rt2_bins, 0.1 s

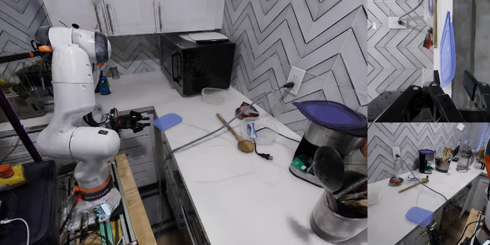R 294 272 12, 92 -40 1, 1 0 -100, 37. Camera 112 -558 582, 36 74 -57, 90 -44 -1

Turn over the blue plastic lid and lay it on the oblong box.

0 128 128 128 128 128 128 148
